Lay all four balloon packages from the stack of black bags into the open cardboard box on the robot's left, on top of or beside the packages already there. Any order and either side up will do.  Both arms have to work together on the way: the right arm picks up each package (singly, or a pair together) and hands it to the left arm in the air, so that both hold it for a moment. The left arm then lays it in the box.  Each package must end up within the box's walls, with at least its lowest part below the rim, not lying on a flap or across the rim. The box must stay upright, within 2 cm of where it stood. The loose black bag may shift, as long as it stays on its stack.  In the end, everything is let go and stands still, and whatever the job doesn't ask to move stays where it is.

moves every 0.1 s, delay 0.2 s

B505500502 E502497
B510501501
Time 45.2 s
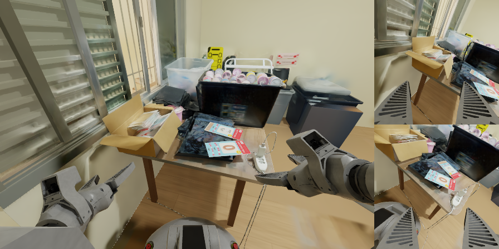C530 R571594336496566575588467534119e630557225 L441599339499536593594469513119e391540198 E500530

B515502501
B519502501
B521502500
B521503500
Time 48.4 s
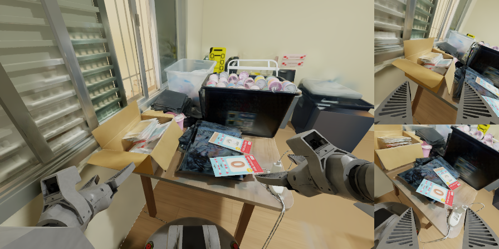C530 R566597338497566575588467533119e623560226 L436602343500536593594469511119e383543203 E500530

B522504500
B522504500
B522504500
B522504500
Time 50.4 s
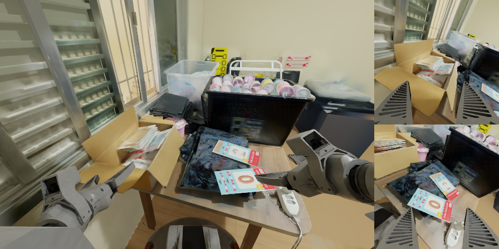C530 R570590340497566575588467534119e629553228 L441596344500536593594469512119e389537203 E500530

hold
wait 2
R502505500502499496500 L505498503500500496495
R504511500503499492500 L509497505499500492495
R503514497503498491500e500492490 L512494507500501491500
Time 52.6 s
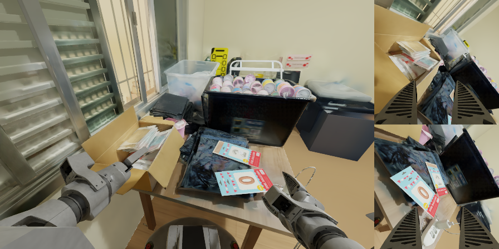C530 R577613338518545587555422529097e624558220 L459590353520535591566426514086e391550207 E500530

R506508504504499492495 L508494507500500492494
R507508504505499491495 L509494508500500490494
R507511503505498490500 L509494509500499490500
R506507504504499492500 L507495507500499492500
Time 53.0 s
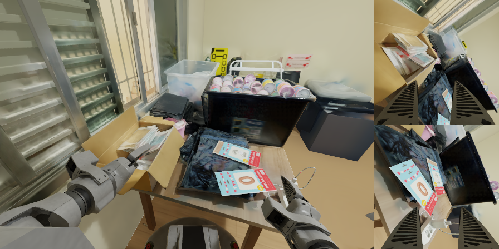C530 R579617338521538590544414526092e623561219 L463589356525534591556418515080e391553209 E500530

R506508504504499492495e492510495 L507494508500499492493
R506508503505499491495e490511494 L508495508500500491493
R506513500503499491500 L507494508500500491500
R506509503503499492500 L506495507500499492500
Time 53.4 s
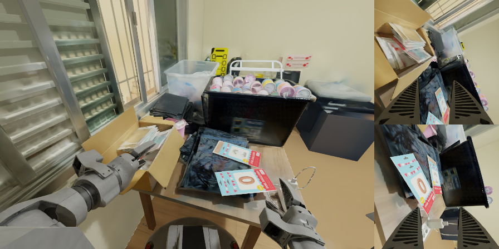C530 R581622338523530592532408522087e621564218 L467587358529531590546412516072e392557212 E500530

R505503504503500495500 L504496505501499495500
R504503503503500495500e490508489 L502495505501499496493
R503505502503499494500e488508487 L503497505500500495493
R503514496500500495500 L504497505500500494500
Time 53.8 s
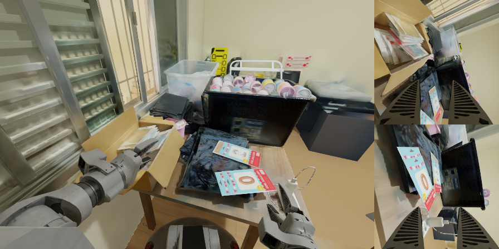C530 R582624339524525594524405519087e619566218 L470586360532529590539409516071e393560213 E500530

R503511497501500496500 L504497504500500495500
R503505501502500496500 L504497504500499495500
R502503502502499496500e490505489 L503497504500499496500
R502503502502499497500e488505487 L501497504500499496500
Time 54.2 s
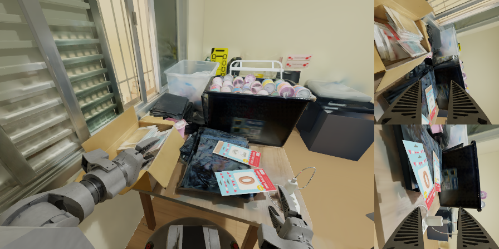C530 R584628338525521594517403517087e615569214 L472586361534527590532407516065e394562215 E500530

R503509497500501498500 L501498503500500497500
R503506498501501497492 L501498503500500497495
R503504500501500497492 L502498503500499497495
R503501501502500497500e490503489 L502498503
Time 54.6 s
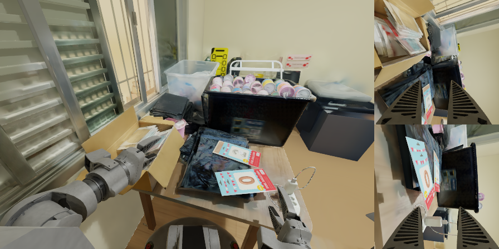C530 R584630338525518595512402515083e611570211 L473585362535526590527405517063e394564216 E500530

R501500502e487503486 L500498503500499498500
R503507497500500499500 L499498503
R503505498 L500499502500500498500
R503502500501500498500 L500499502500500497500
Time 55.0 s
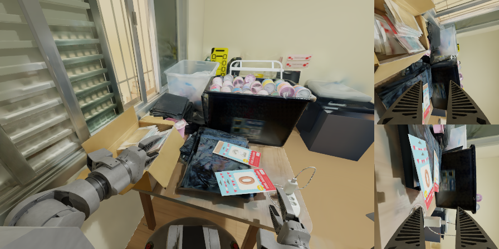C530 R584631339525515596509401514079e608572208 L475584363536525590525405517060e395565216 E500530

R503500501e488503489 L500499502
R502500501501500498500e487503488 L500499502500499498500
R502506497 L501499502
R503504499500501498500 L500498503500500498500
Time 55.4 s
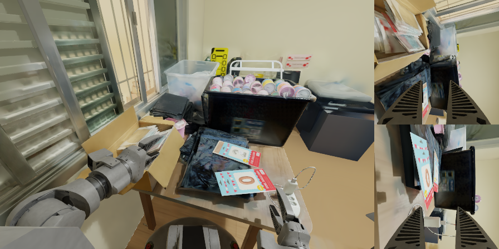C530 R585631339524513596507401512079e606572206 L475584363537525590522404517060e395566217 E500530

R503502500 L500499502
R502502501501500498500 L501499502500499498500
R502501501e491502493 L502498502
Re490502492 L498498503
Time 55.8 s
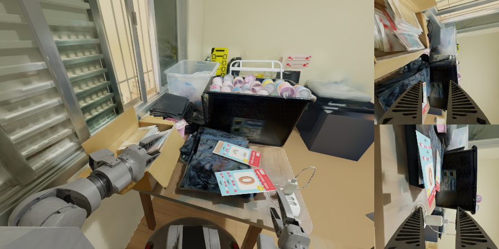C530 R585633338525513596504401512079e604573205 L477584364538524589519404518060e396567217 E500530

R502502498 L498498502
R502501499 L498499501
R503499500 L498499501
R503499500 L498499501
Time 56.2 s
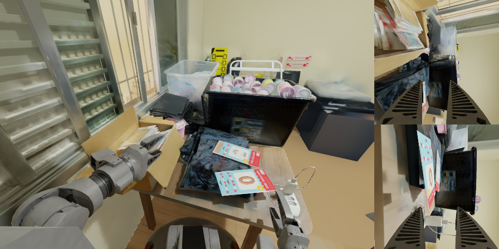C530 R585633339525512596504401512079e602573203 L477584364537524590519403518060e396568218 E500530

hold
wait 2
R501505509500500499500e498507506
R503516531e494520520
R506523559e491533539
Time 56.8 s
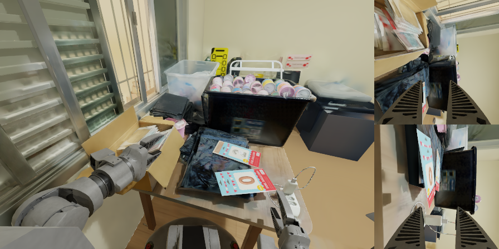C530 R586634339525513596503401512079e601576206 L476584365537524590519403518060e396568218 E500530

R509523577e489537552
R510515577e490532553
R506506557e492521539
R501500528e496510520
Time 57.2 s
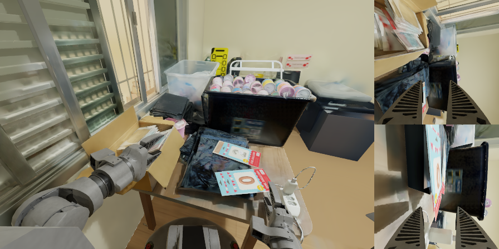C530 R590644364525513596503401513079e599585217 L476584365537524590519403518060e396568218 E500530

R498500508
R498502501
R498502501
R498501501
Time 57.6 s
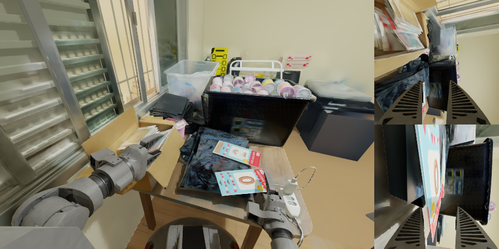C530 R591644371525512596503401512079e597588225 L476584365537524590519403518060e396568218 E500530

hold
hold
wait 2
R499497500501500500460
R497495501501500500460
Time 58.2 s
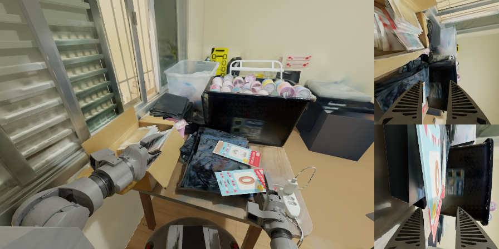C530 R591644371525512596503401512079e597588225 L476584365537524590519403518060e396568218 E500530

R498494501500500500460
R499492501500500500478
R501493501501500500486
R502496500
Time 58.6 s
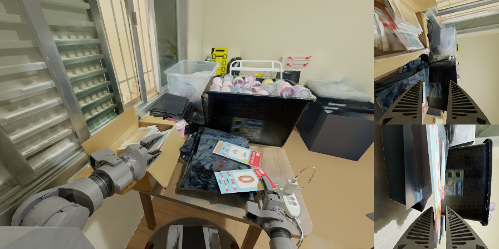C530 R589642371525512596504401511013e597588225 L476584365537524590519403518060e396568218 E500530

R502498499
R502499499
R502499499
R502499499
R502499500
hold
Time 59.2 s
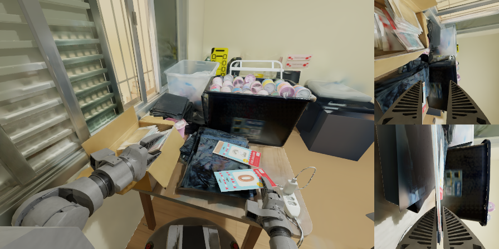C530 R589642371525511596504401511012e598588225 L476584365537524590519403518060e396568218 E500530

hold
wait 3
R501500500500500500495
R500500499500500500495
R500500499500500500495
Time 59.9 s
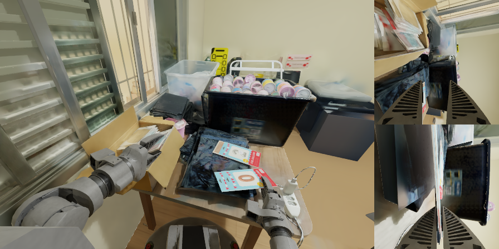C530 R590641371525511596504401511009e598588225 L476584365537524590519403518060e396568218 E500530

R500500500500500500495
R500500500500500500495
R500500500500500500495
R500489500500500499508
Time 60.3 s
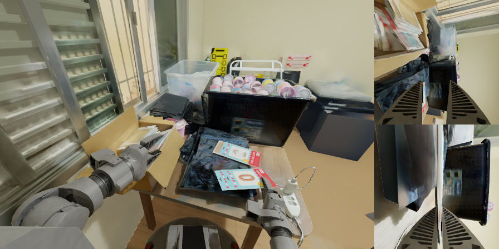C530 R590641371525511596504401511007e599588225 L476584365537524590519403518060e396568218 E500530

R501478500
R494464505499499499500
R487456510498498498500
R476455517498496497500
R471455523498495497500
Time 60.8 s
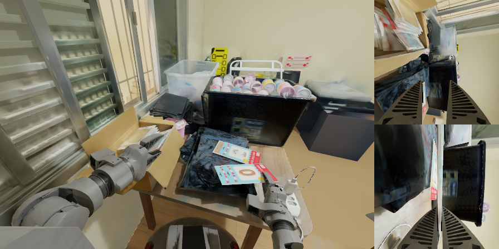C530 R587630373524513596502401513007e603585227 L476584365537524590519403518060e396568218 E500530

R469454527499494497500
R469453529500494497500e506502531
R468454530500495497500e500505531
R465460526498495498500
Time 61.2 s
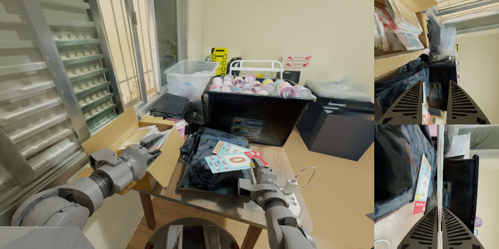C530 R575613382516515598495401516007e609584238 L476584365537524590519403518060e396568218 E500530

R466456528499494498500
R468452529500494497500e492506532
R466454528499494497500e486509529
R463460526498494498500
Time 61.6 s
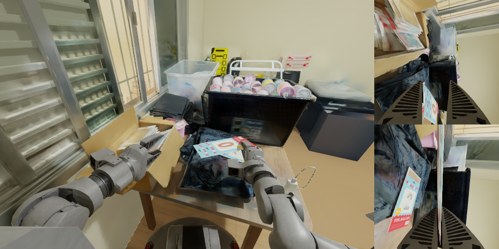C530 R562598392509517598489402518007e608585251 L476584365537524590519403518060e396568218 E500530

R464457526499494498500
R466456525499494498500
R472465519499495498500
R480473514500496499500
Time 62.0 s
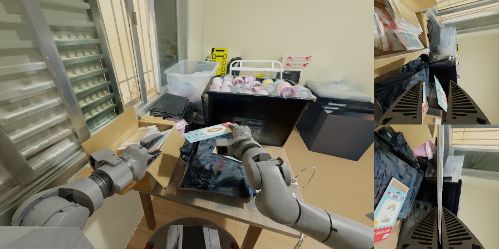C530 R550586400504521598485403522007e604587262 L476584365537524590519403518060e396568218 E500530

R489485507e493501510
R495493503e495502502
R498500500
hold
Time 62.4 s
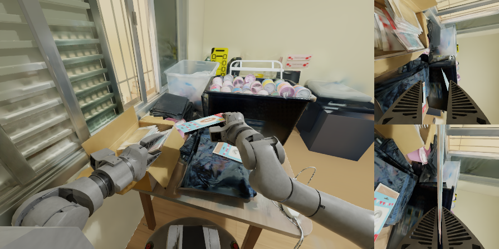C530 R543577405499521598483404521007e601587270 L476584365537524590519403518060e396568218 E500530

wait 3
L502501503500500498500e501503501
L509503512500501493500e507514509
L519505524499501488500e513527522
L532501533499502484500e519536536
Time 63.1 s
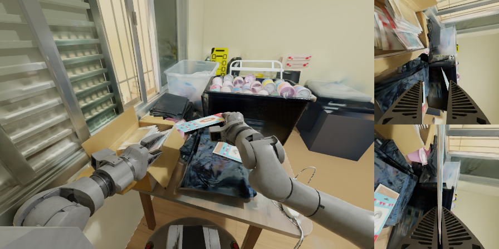C530 R543577405499522598483404521007e600587270 L478584366538523590515403518060e398571221 E500530

L544493539500504482500e523539547
L553484540501506482500e525535553
L557478536501508484500e524528555
L551476528502508488500e520519548
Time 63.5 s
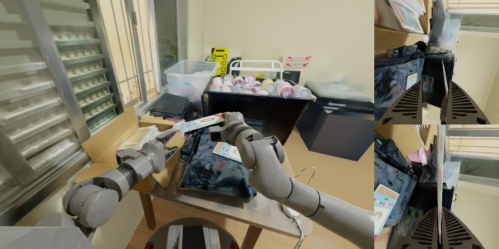C530 R543577405499522598483404521007e600587270 L496585378548515586493403522060e405583235 E500530

L534482517502505493500e514511531
L514490508501502497500e506504514
L503496503
hold
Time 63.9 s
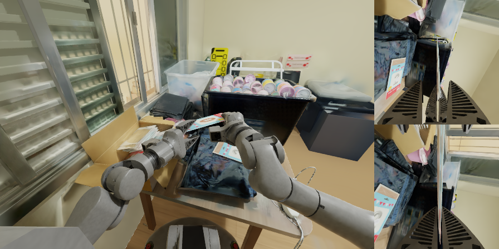C530 R543577405499522598483404521007e600587270 L511579385556508582483404521060e412590248 E500530

hold
L500502500
L500502500
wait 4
L500500500500500500460
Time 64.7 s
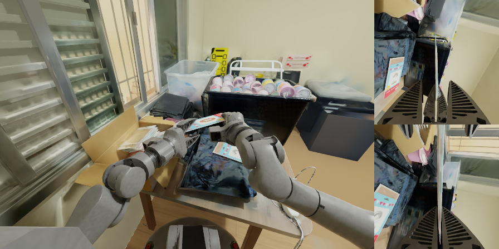C530 R543577405499522598483404521007e600587270 L511579386556508582483404521060e412590249 E500530

L500500500500500500460
L500500500500500500460
L500500500500500500484
L500500500500500500494
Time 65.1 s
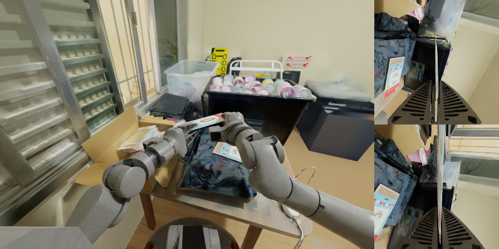C530 R543578405499522598483404521007e600587270 L511579386556508582483404521011e412590249 E500530

L500500500500500500495
L500500500500500500495
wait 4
R500499500501500500540 L500500499500500500508
R500499500501500500540
R500501500500500500540
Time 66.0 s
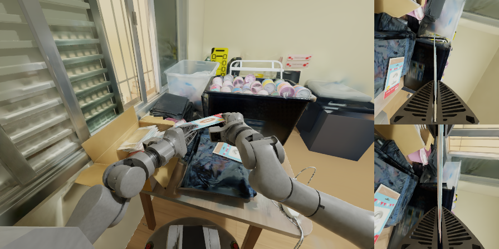C530 R543577405499521598483404521024e600587270 L511579386556508582483404521005e412590249 E500530

R500502499500500500540
R500502499500500500533
R500501500500500500516
hold
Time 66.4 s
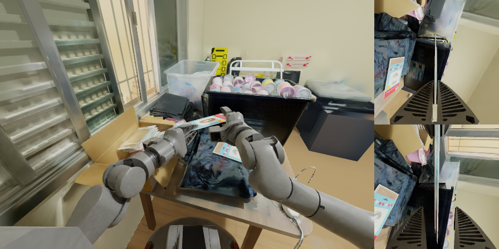C530 R543577405499521598483404521083e600587270 L511579386556508582483404521006e412590249 E500530

hold
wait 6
L493502507500498501500e502501501
L474505524500491502500e509505502
L447511545500483503500e519511503
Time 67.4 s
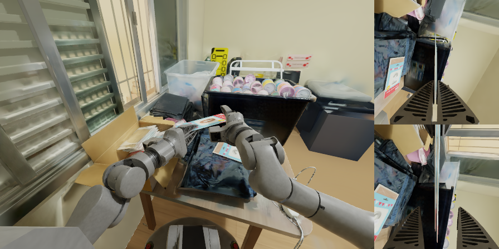C530 R543577405499521598483404520086e600587270 L510579386556508583483404521006e414591249 E500530

L423516557500476503500e529515505
L407523558498471503500e536516507
L398529551495468502500e542516510
L398534539494468501500e546514512
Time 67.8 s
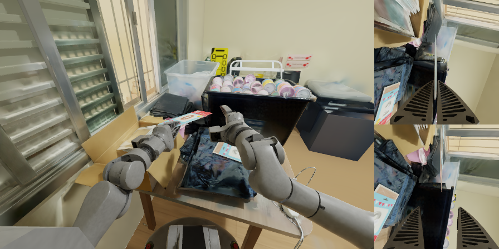C530 R543577405499521598483404520086e600587270 L482585406527511596483403516006e423595250 E500530

L407538523493470501500e546511513
L422540510492473500500e544508513
L441537501492478499500e539504512
L460530497493484499500e531502510
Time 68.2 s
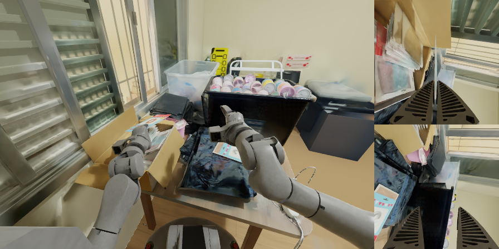C530 R543577405499521598483404520086e600587270 L443600417484520597480404517006e438599254 E500530

L478519497495490499500e519500507
L493508499498496499500e508500504
L498501501
hold
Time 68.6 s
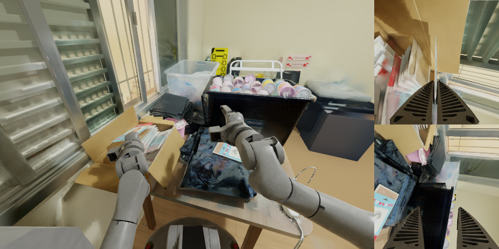C530 R543577405499521598483404520086e600587270 L432608415470527591476405520006e447600256 E500530

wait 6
L501510500e500500498
L501526500e501500496
L501532499e501500495
L501521498e500500496
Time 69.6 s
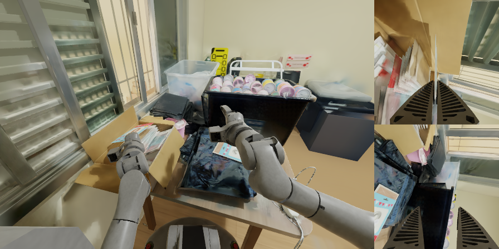C530 R543577405499521598483404520086e600587270 L431612416469526591476405519006e447600257 E500530

L501507499
hold
hold
hold
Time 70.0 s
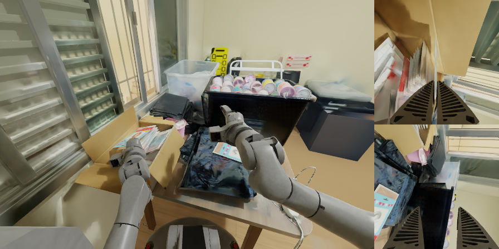C530 R543577405499521598483404520086e600587270 L431617416469527591476405520006e448600256 E500530

L501501499500500500524
L501501499500500500524
L500501499500500500515
hold
hold
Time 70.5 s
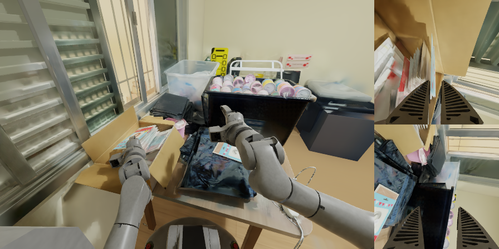C530 R543577405499521598483404520086e600587270 L431617416469527591476405520028e448600256 E500530

hold
hold
L514497495
L527494489
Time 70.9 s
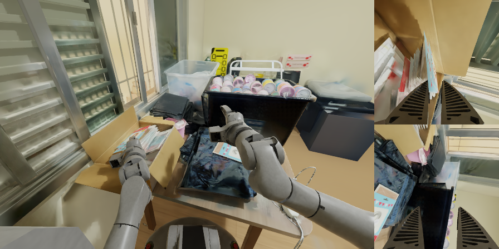C530 R543577405499521598483404520086e600587270 L431617416469527591476405520028e449600255 E500530

L532492486
L530493485e507500496
L526489490499503504500e493500498
L518485495499506510500
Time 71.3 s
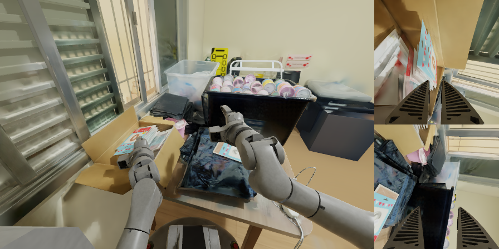C530 R543577405499521598483404520086e600587270 L443615412470527592476405520028e452600254 E500530

L520481498500509513494
L526480499500511514494
L527479498500511515492
L528479498499511515500
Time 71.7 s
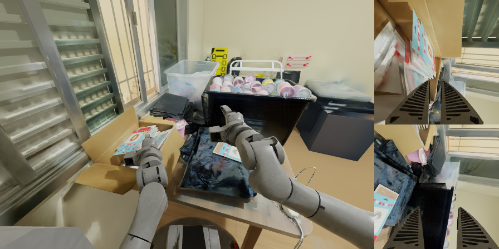C530 R543577405499521598483404520086e600587270 L453609410476524594490403523024e448600253 E500530

L528480499499511515495
L528478500500511515500
L528476500500511515494
L528476500500512515500
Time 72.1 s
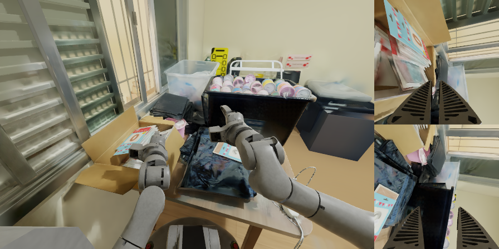C530 R543577405499521598483404520086e600587270 L467602409488522597517404524015e440599254 E500530

L528475500501512515500
L528475500501511515500
L525478500500510514500
L521479500501509512500
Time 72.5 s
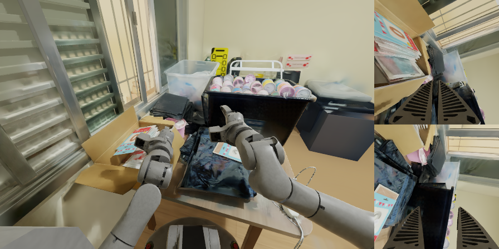C530 R543577405499521598483404520086e600587270 L479594408500521598539410520010e434598257 E500530

L511485501501505507500
L503492501501501503500
L500495501e504501500
L499496501
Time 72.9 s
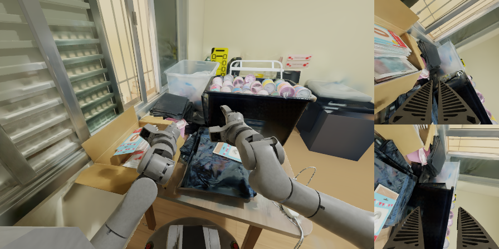C530 R543577405499521598483404520086e600587270 L485590408505522597550415516010e430597261 E500530

L499497500
L498498500
L498498500
hold
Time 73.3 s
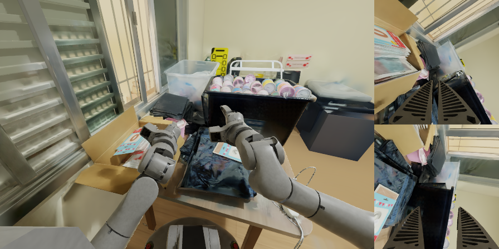C530 R543577405499521598483404520086e600587270 L485589409505521598550415516010e431597261 E500530

hold
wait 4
R501502499e499501500
R502506499e500501496
R504514498e501502490
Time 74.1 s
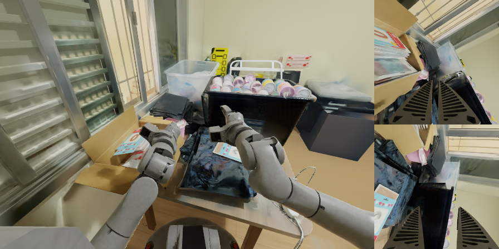C530 R543577405499520598483404520086e600587269 L484589409505521598550415516010e431597261 E500530

R507521498499500501500e502503484
R511527496e504503479
R512533493498499501500e506502474
R513538490e507501470
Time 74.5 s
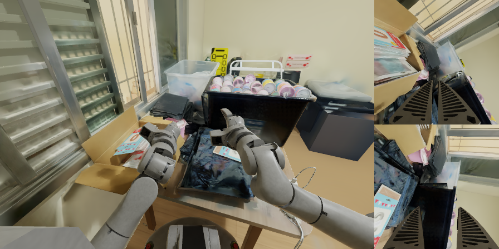C530 R545583405498520598484403520086e601588264 L484589409505521598550415516010e431597261 E500530

R515541487499499502500e507500467
R518544484e508498464
R521545479499500502500e508496463
R523546475499501503500e509494462
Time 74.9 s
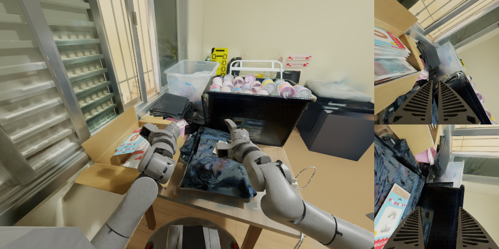C530 R551597401497520598487403520086e604588252 L484589409505521598550415516010e431597261 E500530

R526544472500502503500e509491462
R528541469500502503500e509489462
R531537467500502503500e510486462
R532535464500503503500e510484464
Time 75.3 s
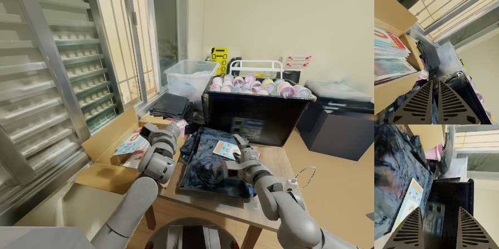C530 R561612392498519598493402518086e607585239 L484589409505521598550415516010e431597261 E500530

R533531462501503503500e509483467
R534525463501504502500e508482469
R533522463501504502500e508482473
R531517465501504502500e507483476
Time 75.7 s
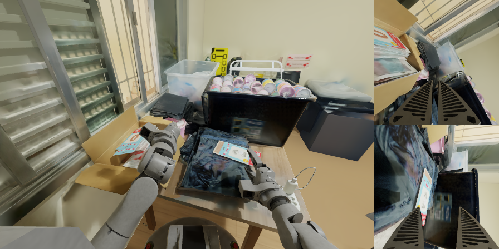C530 R573621380502516599498401516086e610580227 L484589409505521598550415516010e431597261 E500530

R529513468502504501500e506484480
R525510472501503500500e505486483
R521506478501502500500e505487487
R515504482501502500500e504490490
